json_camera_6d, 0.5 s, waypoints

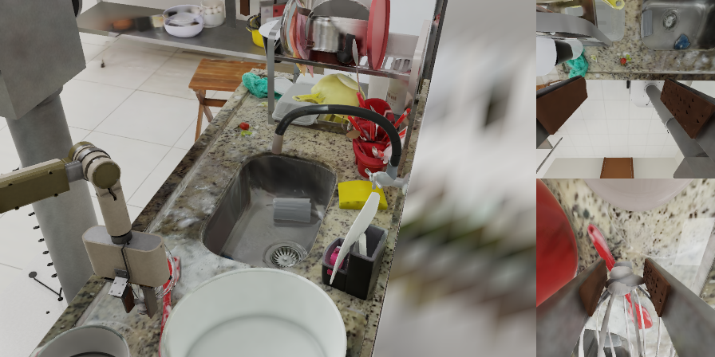R -243 244 1031, 7 84 53, -94 -12 32, 41. L -79 -429 1423, -1 79 62, -34 58 -74, 84. Camera 912, 0 -78 -62
{"right": {"position": [-0.243, 0.244, 1.031], "rotation": [-0.327, 0.523, -0.787, -0.942, -0.116, 0.315], "gripper": 0.041}, "left": {"position": [-0.079, -0.429, 1.423], "rotation": [0.941, 0.220, -0.259, -0.339, 0.578, -0.742], "gripper": 0.084}}

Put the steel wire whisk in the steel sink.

{"right": {"position": [-0.215, 0.179, 1.047], "rotation": [-0.618, 0.447, -0.647, -0.786, -0.327, 0.524], "gripper": 0.000}, "left": {"position": [-0.079, -0.429, 1.423], "rotation": [0.941, 0.220, -0.258, -0.339, 0.578, -0.743], "gripper": 0.084}}
